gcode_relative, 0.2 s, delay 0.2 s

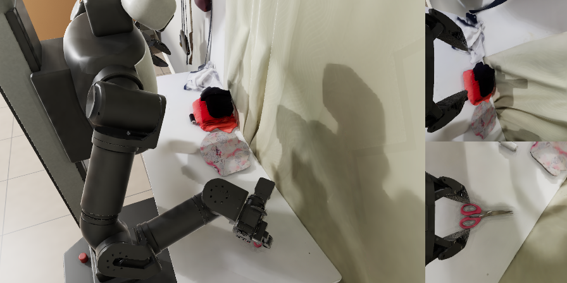R 281 -351 24, 25 19 -95, 65 -76 2, 63. L 264 450 232, 75 -31 -59, -39 -92 -1, 92. Camera -14 -755 931, 26 67 -70, 93 -37 0

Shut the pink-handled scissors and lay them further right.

T1 G91 G1 X-2.5 Y-3.0 Z-2.0 A0.0 B0.0 C0.0 S55.8
